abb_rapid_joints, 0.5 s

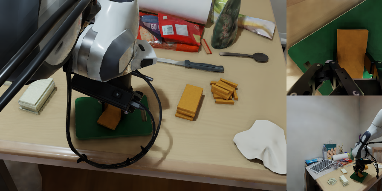R joints -8 36 -5 -113 6 148 2, 592 -138 21, 0 1 -100, 33 94 1, 48. Camera 22 -199 743, 66 -1 -75, 7 -99 8
MoveAbsJ [-8.1,35.7,-4.8,-113.1,6.4,148.0,2.3], vmax, fine, tool0;
g_MoveTo 48.1;

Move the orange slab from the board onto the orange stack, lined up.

MoveAbsJ [-9.6,32.7,-5.8,-110.6,5.5,142.7,0.5], vmax, fine, tool0;
g_MoveTo 35.8;
